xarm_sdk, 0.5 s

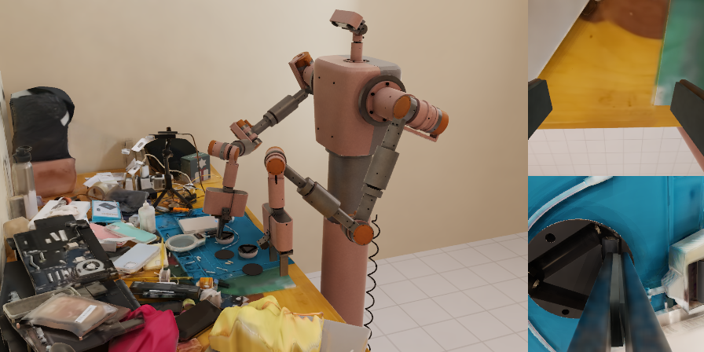R 495 -9 35, 21 1 -98, 97 -10 21, 0. L 442 414 125, -3 1 -100, -4 -100 -1, 78. Camera 947 1674 881, -32 -88 -34, -94 34 0
right.set_servo_cartesian([495.4, -9.1, 34.9, 168.1, -1.5, 84.7])
right.set_gripper_position(0)
left.set_servo_cartesian([442.1, 414.3, 125.1, -179.5, 2.0, -2.1])
left.set_gripper_position(850)

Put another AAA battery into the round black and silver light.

right.set_servo_cartesian([503.8, -11.7, 52.6, 170.6, -4.7, 64.8])
right.set_gripper_position(305)
left.set_servo_cartesian([443.1, 416.3, 126.5, -179.6, 1.9, -2.2])
